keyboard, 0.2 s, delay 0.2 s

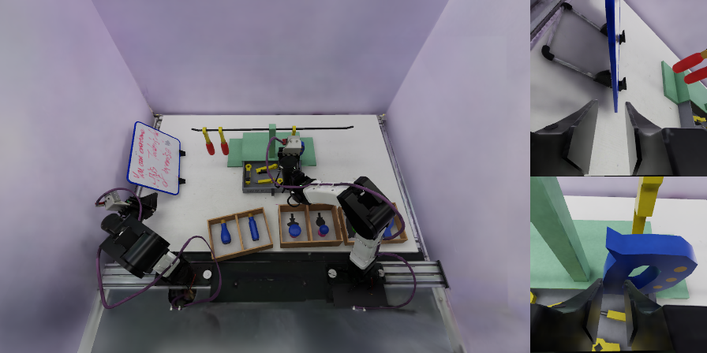R 78 816 599, -2 20 98, 100 1 1, 22. L -439 848 428, -4 13 99, 75 -65 12, 30. Camera 950, -1 86 52, 100 1 0

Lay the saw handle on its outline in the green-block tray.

R> d16 r4 s21 k7 q1 x22 L> x1
